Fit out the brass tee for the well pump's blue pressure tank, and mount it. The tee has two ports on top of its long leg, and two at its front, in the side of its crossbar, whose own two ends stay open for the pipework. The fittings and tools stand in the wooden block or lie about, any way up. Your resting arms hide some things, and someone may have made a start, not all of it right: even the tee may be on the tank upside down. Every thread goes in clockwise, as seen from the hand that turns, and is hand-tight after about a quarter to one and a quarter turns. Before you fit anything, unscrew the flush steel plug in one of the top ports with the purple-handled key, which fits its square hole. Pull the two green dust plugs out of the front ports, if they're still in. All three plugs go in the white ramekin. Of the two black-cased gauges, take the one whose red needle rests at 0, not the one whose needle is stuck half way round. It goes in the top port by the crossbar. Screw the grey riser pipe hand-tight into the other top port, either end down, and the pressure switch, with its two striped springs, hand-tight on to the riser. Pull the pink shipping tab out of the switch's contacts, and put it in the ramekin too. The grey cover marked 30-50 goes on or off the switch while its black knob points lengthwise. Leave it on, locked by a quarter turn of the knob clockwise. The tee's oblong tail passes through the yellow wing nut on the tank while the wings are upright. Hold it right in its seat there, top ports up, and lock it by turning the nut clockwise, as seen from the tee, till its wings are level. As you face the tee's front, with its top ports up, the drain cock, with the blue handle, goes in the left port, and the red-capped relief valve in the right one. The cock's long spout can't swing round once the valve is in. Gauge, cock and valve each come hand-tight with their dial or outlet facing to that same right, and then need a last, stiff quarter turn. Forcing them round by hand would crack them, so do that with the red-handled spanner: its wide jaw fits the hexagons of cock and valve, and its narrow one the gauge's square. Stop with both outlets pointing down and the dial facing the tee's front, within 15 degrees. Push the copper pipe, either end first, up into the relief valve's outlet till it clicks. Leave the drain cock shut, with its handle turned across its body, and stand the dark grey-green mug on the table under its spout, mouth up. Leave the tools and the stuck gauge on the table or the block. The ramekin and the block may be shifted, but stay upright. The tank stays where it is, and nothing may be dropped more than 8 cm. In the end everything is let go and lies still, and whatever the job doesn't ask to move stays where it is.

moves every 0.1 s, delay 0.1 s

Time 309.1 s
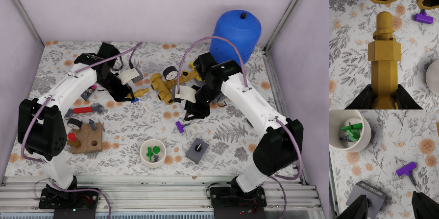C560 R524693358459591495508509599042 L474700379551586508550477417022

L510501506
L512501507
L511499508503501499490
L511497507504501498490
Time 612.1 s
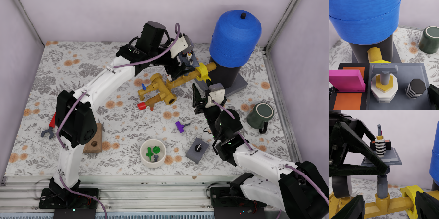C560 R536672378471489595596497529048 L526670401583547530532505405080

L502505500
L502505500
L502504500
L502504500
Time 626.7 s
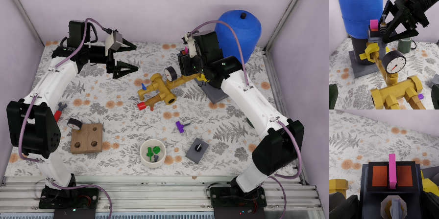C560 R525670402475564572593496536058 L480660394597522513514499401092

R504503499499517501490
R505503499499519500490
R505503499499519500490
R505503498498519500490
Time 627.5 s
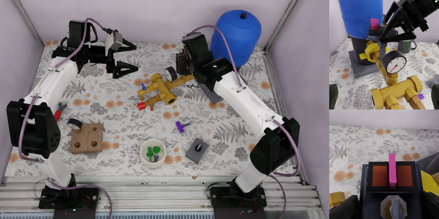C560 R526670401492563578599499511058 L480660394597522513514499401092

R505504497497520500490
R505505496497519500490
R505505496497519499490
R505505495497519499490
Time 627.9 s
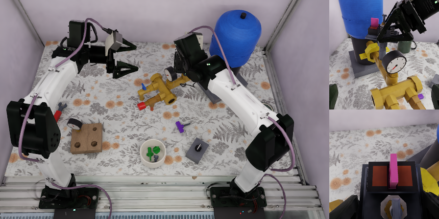C560 R526670401503563578600501496058 L480660394597522513514499401092

R505505495496519499490
R505505494496518499490
R506506493496519498490
R507506492497519498490
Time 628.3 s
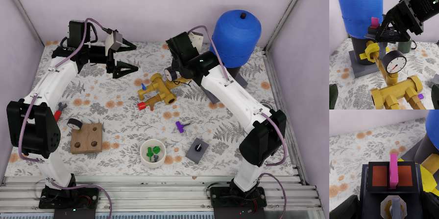C560 R526670401514564576598502481058 L480660394597522513514499401092

R502504495498517499490
R496502499499515500490
R496502499499511500490
R496502499500508500490
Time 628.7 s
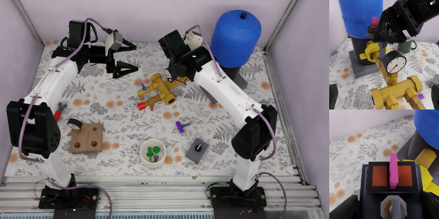C560 R527670401524564573595502468058 L480660394597522513514499401092

R497502498500505500536
R497502498500503500536
R497501498500503500533
R497499497
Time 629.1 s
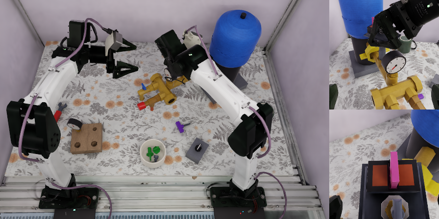C560 R526671401526565572593502464091 L480660394597522513514499401092

R498497497
R501495498
R504495499
R505494495500502497500
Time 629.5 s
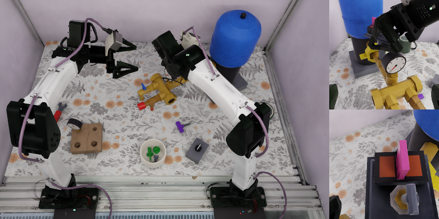C560 R524672400526565571593503463092 L480660394597522513514499401092

R505493489499502497500
R496486489500498498500
R486483490502494500500
R485481494503488501500
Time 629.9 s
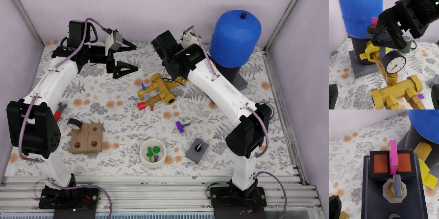C560 R524669398527565571593501463092 L480660394597522513514499401092

R486481497503483501500
R494485496502477499500
R499488493501472499500
R503490492501469499500
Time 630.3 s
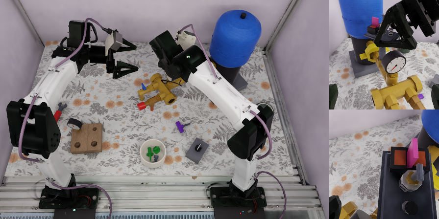C560 R521667396519564574597500475092 L480660394597522513514499401092

R503490495501467499500
R501493499501466499500
R498496499501465499500
R495498498501464499500
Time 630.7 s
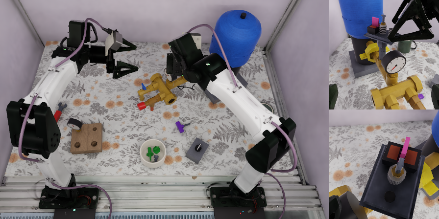C560 R525665394502565576600497500092 L480660394597522513514499401092

R495498496502463499500
R495495496502463499500
R495494495503463500500
R495494495503463500500
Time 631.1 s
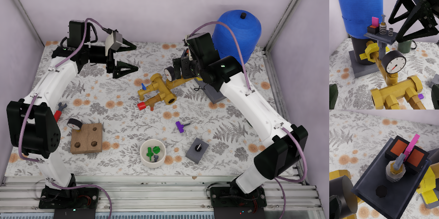C560 R527666394483568571596495527092 L480660394597522513514499401092

R495496494503462500500
R495496492503462500500
R495496491502462501500
R495496490502462501500
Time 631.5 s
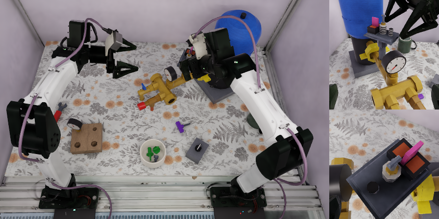C560 R529666395467569564586494551092 L480660394597522513514499401092

R496495490501462501500
R495494492501462501500
R494496492500462501500
R495496494501464502500
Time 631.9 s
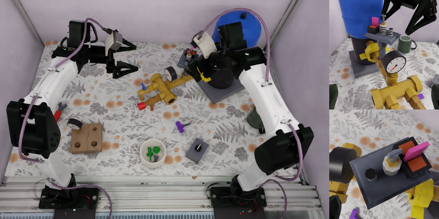C560 R531666395452571552568493572092 L480660394597522513514499401092

R495495495501467503500
R495494495502474504500
R494492495502480505500
R494492495502485506500
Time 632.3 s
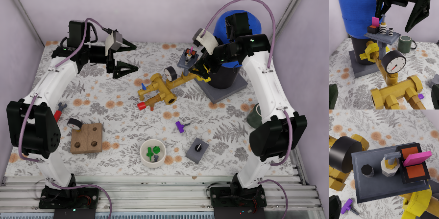C560 R532666396444572539550492586092 L480660394597522513514499401092

R495490499503488506500
R496490503503489506500
R497491505504490506500
R496492503503491506500
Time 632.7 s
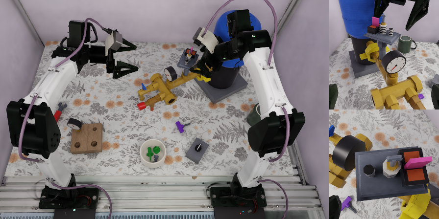C560 R532665397441572536544491589092 L480660394597522513514499401092

R496494499502493506500
R495493497502493506500
R495492497502494506500
R495492497502494506500
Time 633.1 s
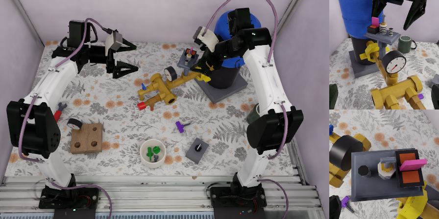C560 R532665398440572535542491590092 L480660394597522513514499401092

R495492498502494506500
R495493498502495506500
R495495498501496505500
R496497498500497504500
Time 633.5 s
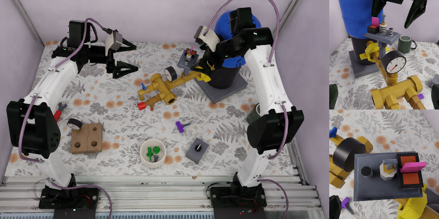C560 R532664398437570534540491591092 L480660394597522513514499401092

R497498499500498503500
hold
hold
hold
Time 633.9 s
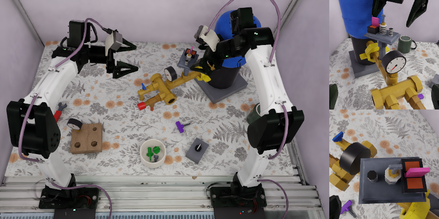C560 R531663397434567533537492592092 L480660394597522513514499401092

R500502501
R500502501
R501502501
R501502501
R501502501
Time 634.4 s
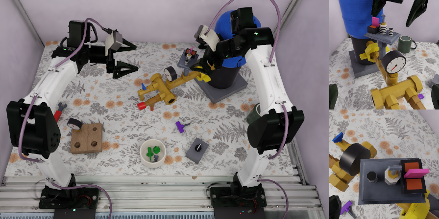C560 R531662398434567533537492592092 L480660394597522513514499401092

R501502501
R501502500
R500504500498499500500
R499506499496497501500
R498508502496497501500
R497506503497497501500
R494500501499497501500
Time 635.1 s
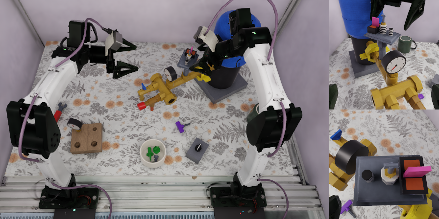C560 R531666399434568530537495593092 L480660394597522513514499401092

R492496499501497502500
R491495498501497502500
R491496498
R490498499
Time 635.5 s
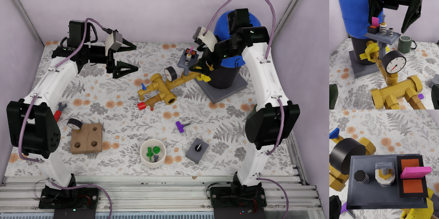C560 R531667400434569529536496593092 L480660394597522513514499401092

R488500500
R487502500
R486505500
R486508499
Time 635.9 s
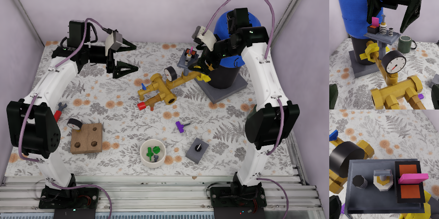C560 R529667401433568531536493593092 L480660394597522513514499401092

R486511499
R487510498
R488509498
R489509497
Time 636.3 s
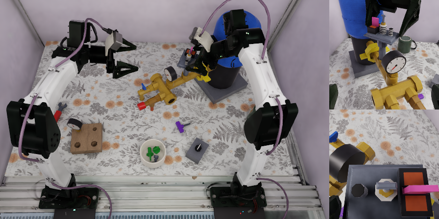C560 R527668401432567530535493594092 L480660394597522513514499401092

R491508497497500500500
R492505496
R493501497
R494501497
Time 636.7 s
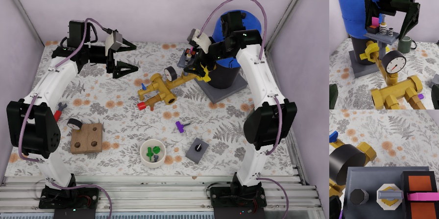C560 R526670401432567529535495594092 L480660394597522513514499401092

R495501497
R495501497
R495501498
R497501499
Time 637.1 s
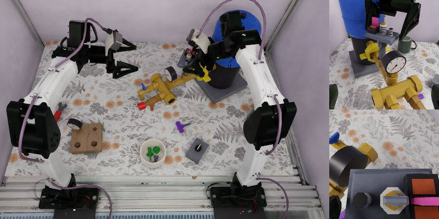C560 R525670401432567528534495594092 L480660394597522513514499401092

R500501500499500499460
R502501501500501499460
R502501499499500500460
R502501499499500500460
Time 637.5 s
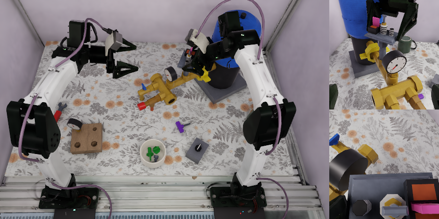C560 R524670401432567529534495594080 L480660394597522513514499401092

R501501499499500500460
R501501499
R501501499
R501501499
R501501499
R501501499
R501501499
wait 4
R501499505501503500490
R502498511502506500490
R502498509502510500490
R502499507501514500490
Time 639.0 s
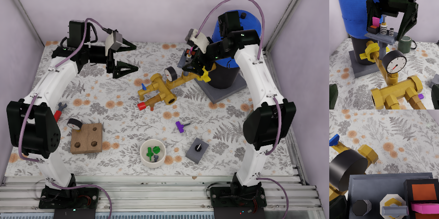C560 R524670401432567529536496593080 L480660394597522513514499401092

R503500507502517500490
R503500506503518499490
R503500505503519498490
R503500505502519498490
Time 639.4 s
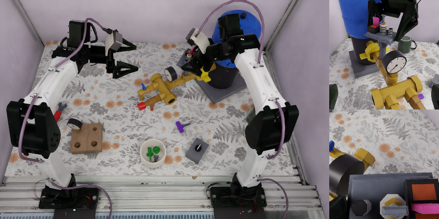C560 R524670401434567535546498589080 L480660394597522513514499401092

R504501505502520498490
R505501505502520499490
R505501504502520499490
R505501504501520499490
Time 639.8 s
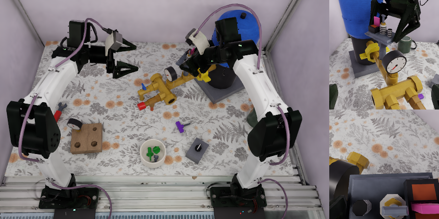C560 R525670401440567545559498581080 L480660394597522513514499401092

R505501503501520499490
R505502503501520499490
R505502502501519500490
R505502502501519500490
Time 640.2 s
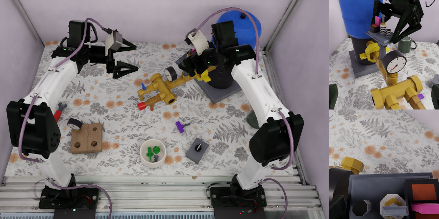C560 R525670401448567552570499571080 L480660394597522513514499401092

R505502501501519500490
R505502501501520499490
R506503500501520499490
R506503500501520500490
